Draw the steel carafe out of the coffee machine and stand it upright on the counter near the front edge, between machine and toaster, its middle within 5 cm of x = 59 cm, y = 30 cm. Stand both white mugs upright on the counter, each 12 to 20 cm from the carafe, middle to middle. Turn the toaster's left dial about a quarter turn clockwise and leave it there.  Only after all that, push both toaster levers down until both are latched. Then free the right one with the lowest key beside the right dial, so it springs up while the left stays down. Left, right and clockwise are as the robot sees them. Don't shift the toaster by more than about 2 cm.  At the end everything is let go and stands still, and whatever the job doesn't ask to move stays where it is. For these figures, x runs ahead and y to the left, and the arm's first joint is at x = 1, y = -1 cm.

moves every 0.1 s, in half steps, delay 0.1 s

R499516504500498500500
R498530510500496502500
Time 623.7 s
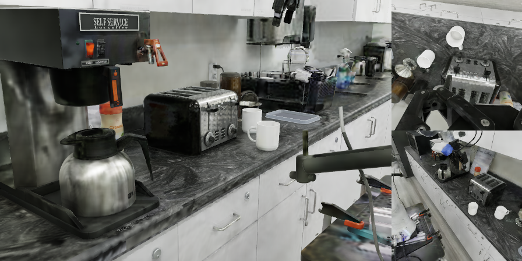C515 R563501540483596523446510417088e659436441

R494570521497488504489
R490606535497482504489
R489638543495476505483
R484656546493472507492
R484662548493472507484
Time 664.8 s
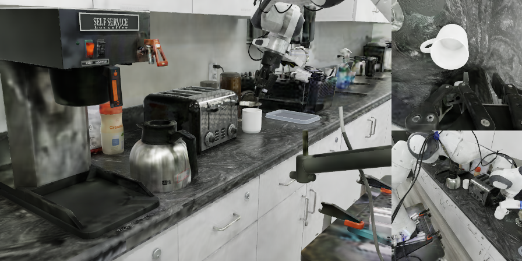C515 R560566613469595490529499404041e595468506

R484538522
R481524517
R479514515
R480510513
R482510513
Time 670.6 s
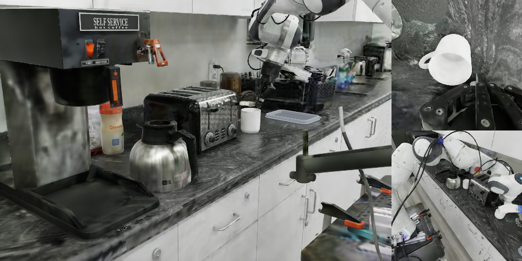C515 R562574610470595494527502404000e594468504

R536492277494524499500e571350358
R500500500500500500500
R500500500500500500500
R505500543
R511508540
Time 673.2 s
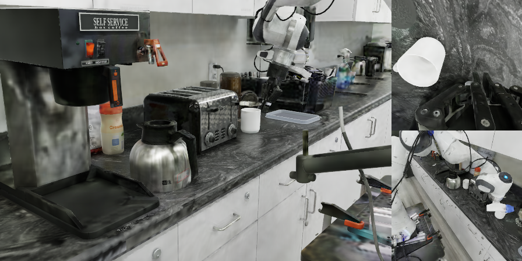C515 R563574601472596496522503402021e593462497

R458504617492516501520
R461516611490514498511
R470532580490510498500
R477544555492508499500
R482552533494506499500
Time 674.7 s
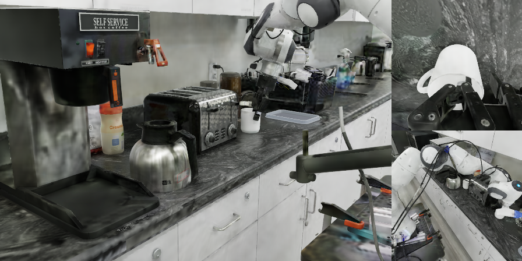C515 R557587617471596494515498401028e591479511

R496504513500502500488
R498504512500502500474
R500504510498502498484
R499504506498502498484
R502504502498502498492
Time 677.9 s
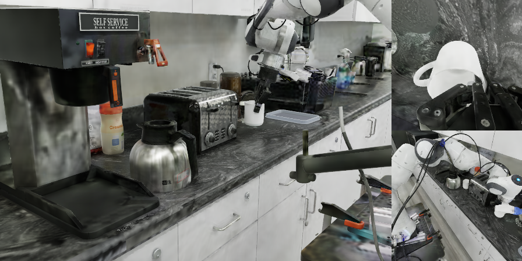C515 R560579610473596495511498401008e593469503

R533466315500512502492e567352378
R513464303499512504492
R495460302499514506492
R476456305501514508492
R465454312501516508492
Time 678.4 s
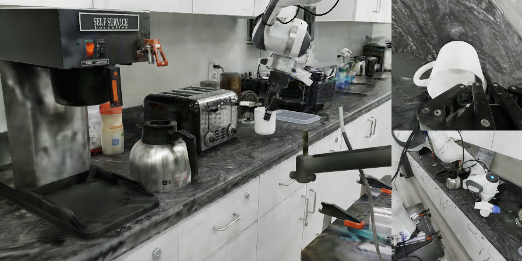C515 R563580579475597497503498400008e598451485

R447454321501516508492
R435454331501516508492
R419452342501516508492
R409454353500516510492
R397456363502516511492
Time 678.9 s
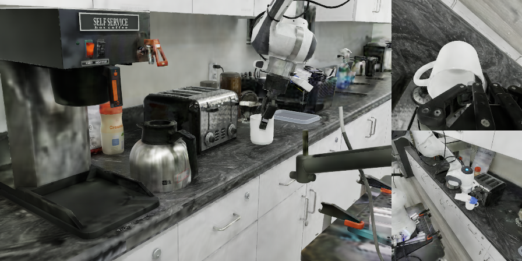C515 R551579547475597499495498400008e608440471

R390458368502516511492
R383462375503516509492
R376466380503516509492
R369468399503516509492
R364468414503516509492
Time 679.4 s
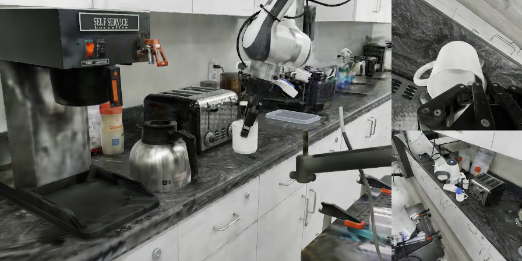C515 R532578520474597502487498401008e610438463

R366470451503516507492e461516481
R367472484503514505492e445524487
R389494510503512505492
R412514526503510505492
R440534528502508502492
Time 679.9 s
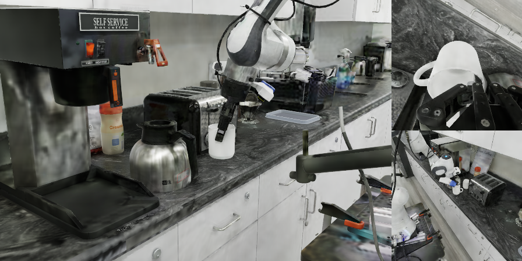C515 R514578510473596503482498402008e603441459

R457542527502506502492
R461534524503502505492
R464524522503500507492
R462510522503500509492
R464506518501500508492
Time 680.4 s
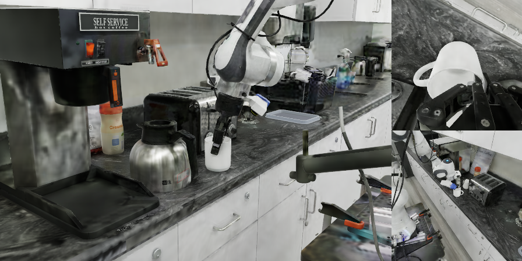C515 R513587511474596504479499402008e595446459

R471506517
R473506516
R475506516
R475506514
R475506514
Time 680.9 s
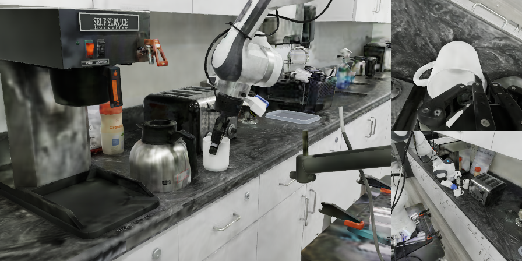C515 R512587511472596504478498402008e594447460

R475506514
R475506514
R475506514
R475506514504498503532
R475506514504498503532
R475506514502498502531
R473498516502500502521
R475474516501500504512
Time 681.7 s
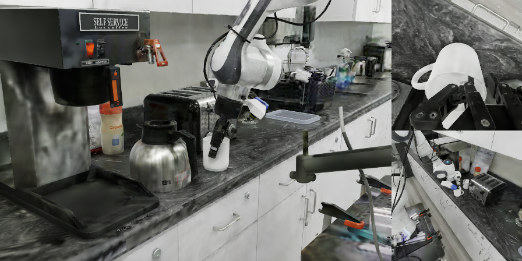C515 R511589512473596505479499402037e593447460

R482454511
R491416503
R503380496
R511370494495502503500
R520374489492502509500
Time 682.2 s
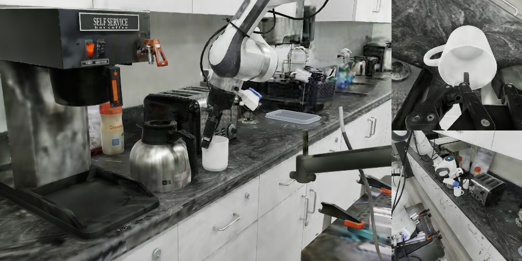C515 R506578517471595509480503402040e596445460

R535406496489500516494
R546436504488500522494
R547460508490496525492
R544468516493496527500
R538470517495494530493
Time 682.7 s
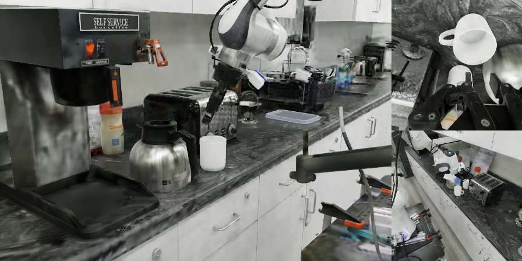C515 R509566522458591506480497402030e607440462

R532470517497494530500
R529466521497494530494
R529464523499492532500
R526458525496492538492
R524452528495490542494
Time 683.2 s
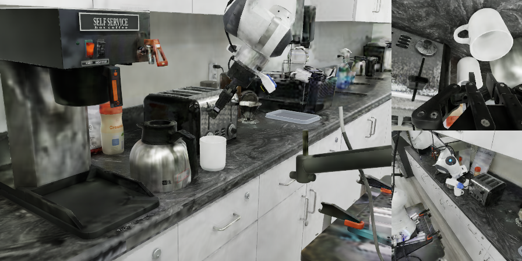C515 R513563529443582505482494402022e611438466

R525444543496490550489
R529438556496490558493
R534434565497490564487
R539434569497490566492
R522452563497490556491
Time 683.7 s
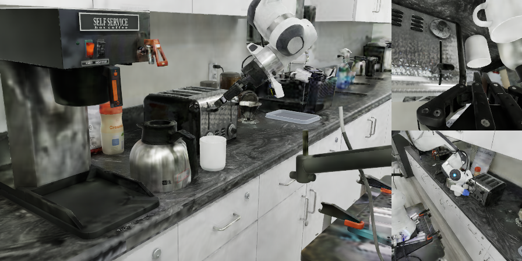C515 R517555543419558501490487401003e613438471

R503474557496492546500
R470508546497494528500
R445532539498494514500
R440536528499494504500
R446532519498494502500e443536525
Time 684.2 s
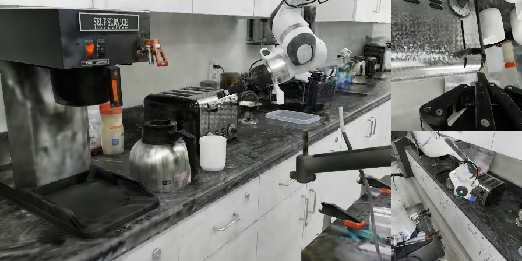C515 R515555553409541499494486401000e609442478

R464518510e469522517
R479502503
R492490501
R497484495
R497484491
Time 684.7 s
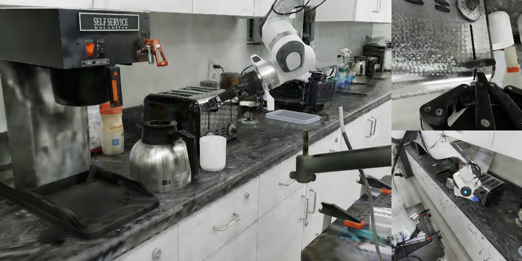C515 R511559556410543499495487401000e602446480

R498484489495498503500
R498486489
R499488492
R501490492
R503492494
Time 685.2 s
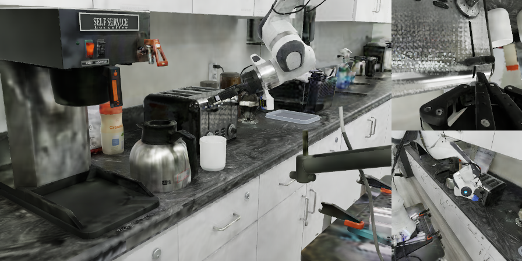C515 R510558555409541498496486401000e602446481

R503494494
R505498495
R505500495
R505502495
R505504497
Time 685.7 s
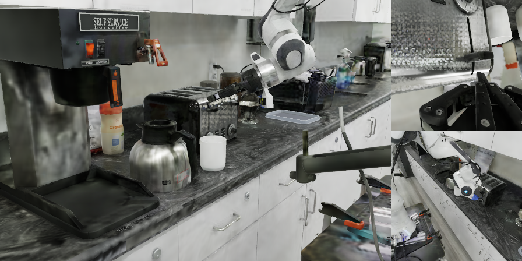C515 R510556555409541497496485401000e603446480

R505504497
R504502499
hold
hold
hold
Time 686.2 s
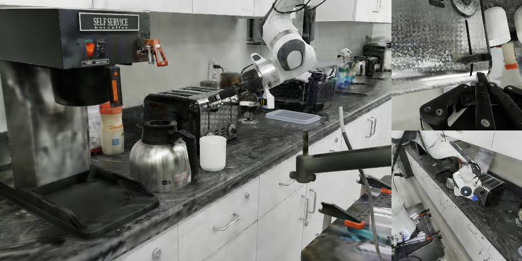C515 R511557554409541497496484401000e603446480

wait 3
R502516502
R502530502
R502552502
R499570504
R495582507
R492588509
R494596511
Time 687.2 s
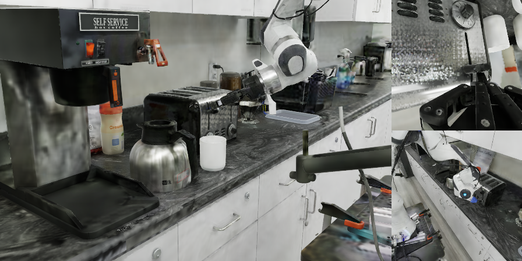C515 R512563554409541497496483402000e600448482

R494604511
R494590511
R494584511
R494576511
R494574511
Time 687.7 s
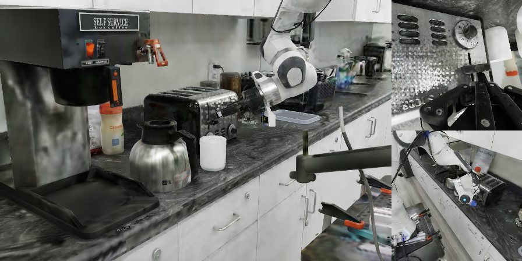C515 R512571554408540496496483402000e595452485

R494578511
R494576511505502497500
R494580511505502495500
R494582509505500493500
R496584510503500492500
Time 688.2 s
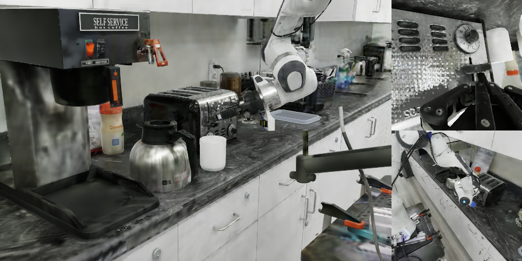C515 R512573554408538497496483402000e594454486

R496580510503500492500
R496582510503500492500
R496582510505500493500
R496580510505500493500
R496574510505500493500
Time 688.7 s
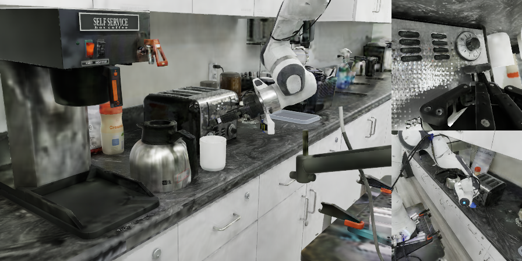C515 R512577554408539497496483402000e592456487

R496568510503500494500
R496564510503500494500
R496562510503500494500
R496564510503500492500
R496564510505500493500
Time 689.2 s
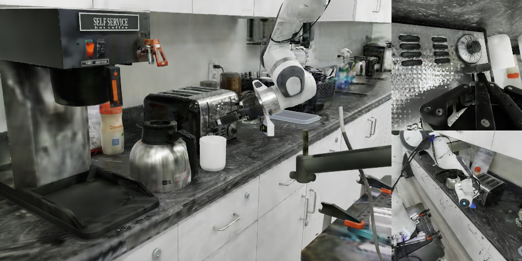C515 R512577554408538497496483402000e593455487

R496564510505500493500
R498564510503500492500
R499546508503500492500
R501530506503500492500
R511486506503500492500
R519444505503500492500
R539404523503500494500
R554368540
R567366558
R574380567
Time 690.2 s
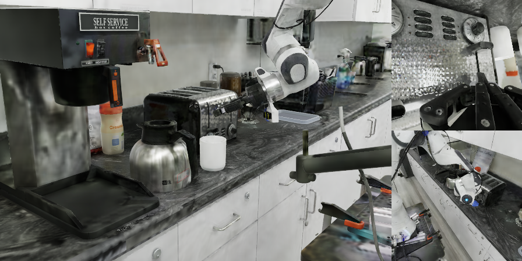C515 R518563560409541497497485401000e600450486

R571428581
R567470595
R553506596
R539528596
R519538578
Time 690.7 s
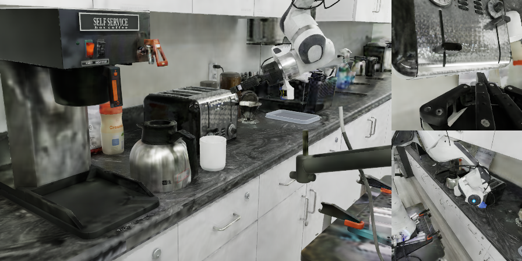C515 R532552575408540500494486401000e608446487

R506540562496496497500
R493532539498494498500
R486522524498494498500
R485514516
R487510514
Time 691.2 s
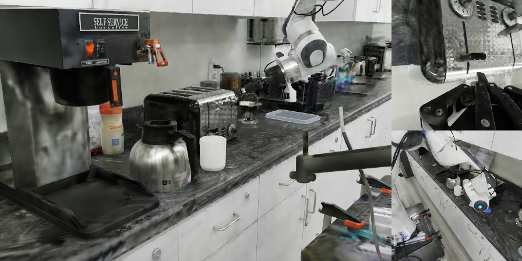C515 R534556581409541499494485401000e604450493

R488508512
R490508510e492514513
R492508511e492512513
R495508507
R495504505
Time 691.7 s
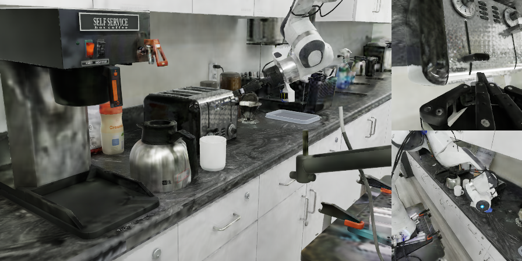C515 R533557583409541498496485401000e603452494

R496502501
hold
R498496498
R500496498
R502496498
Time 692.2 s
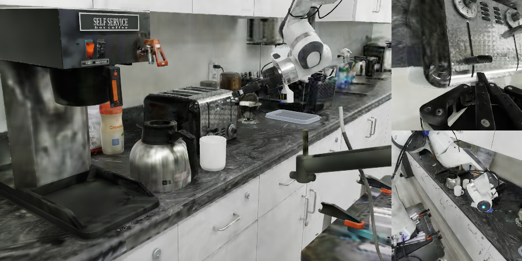C515 R532558583409541497496484401000e603453495

R502496498
R500496498
R501496496
R501496496
R501496496
R502496498
R502496498
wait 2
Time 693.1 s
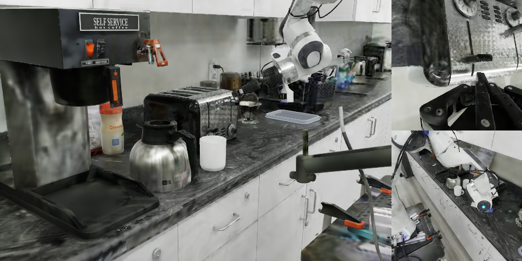C515 R532557583409541497496485401000e603453495

R503502496
R503504496
R503504496
hold
hold
hold
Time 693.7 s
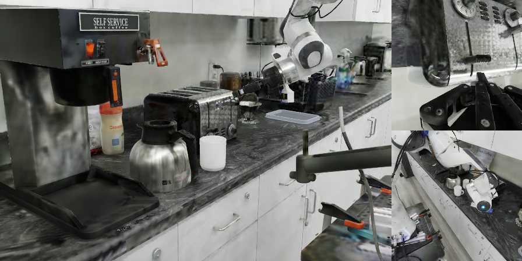C515 R533557583409541497496484401000e603452495

hold
hold
R498514502
R498528502
R500550502
R499568506
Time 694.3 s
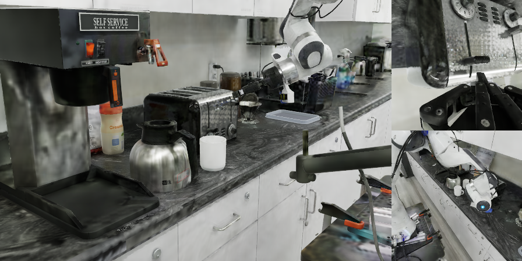C515 R533559582409541497496484401000e603453495

R498582510
R498588514502502500500
R498594514
R498598514
R498584514
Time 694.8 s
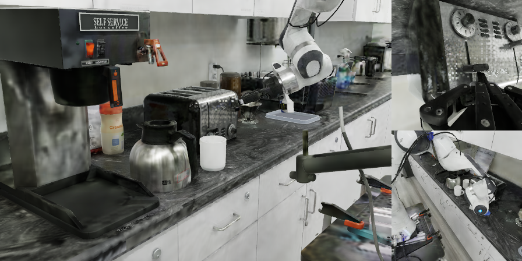C515 R533568581409541499494484402000e600456498

R498578514
R498572514
R498572514
R498576514
R498574514
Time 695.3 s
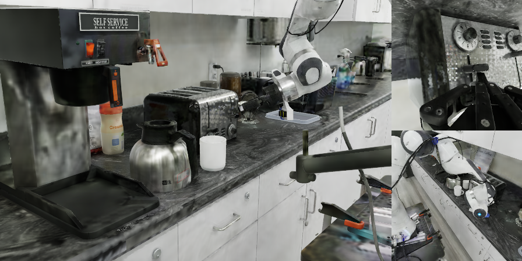C515 R533572581408539498495483402000e598460500

R498578512
R498580512
R498582512
R498580512
R498580512
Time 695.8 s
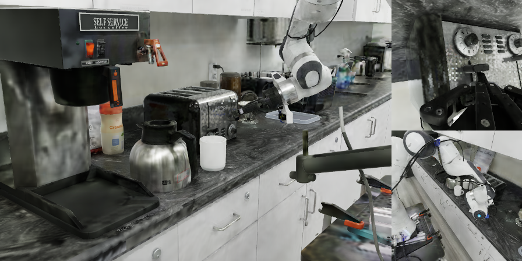C515 R533575581408539498495483402000e598461501

R498580512
R498576512
R498570512
R498564512
R500562512
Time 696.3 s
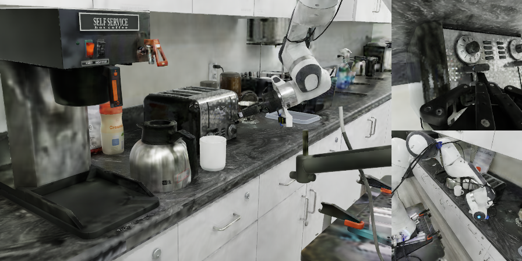C515 R533578582408539498495483402000e597462502

R500562512
R500562512
R500562512
R500562512
R500562510
R500562510
R500562510
R503546509
R505530507
R506504503
R508478499
R506478489490508490500
R503478480476518488500
R496488463458532483500
R490498450447540479500
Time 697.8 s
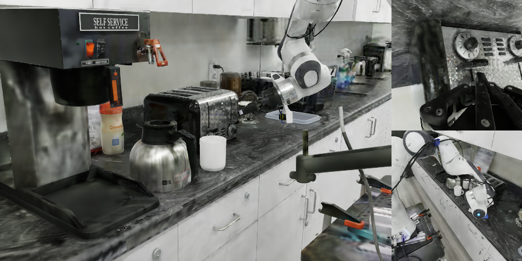C515 R533575581410544501487476404000e598459499

R488502441439546478500
R486502441437550479500
R488508449442548482500
R491516458448546485500
R496550475463532490500
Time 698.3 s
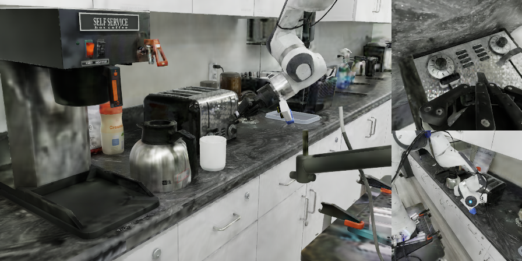C515 R530577570419558505458449425000e597453490

R498582489478522496500
R499602504488512500500
R500618512494508499500
R492598523
R482574533e460562542
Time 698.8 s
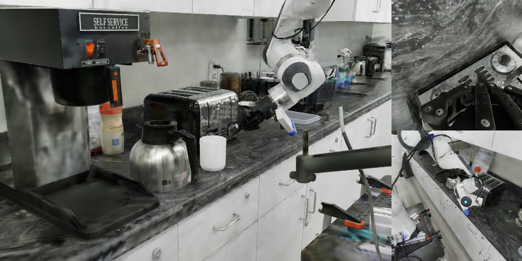C515 R531591565422562506450443435000e594456490

R473544540e472550536
R468524543503500505500
R475514538503502505500
R483512532
R488514524
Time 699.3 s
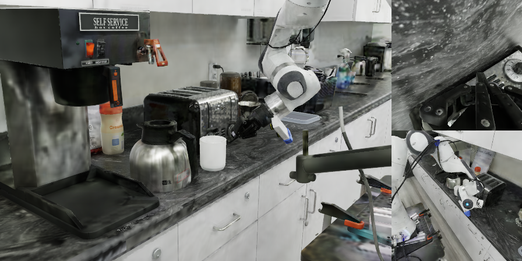C515 R527595568421561506451443434000e590461494

R490516523
R492516523
R493516519
R496512513
R495506505
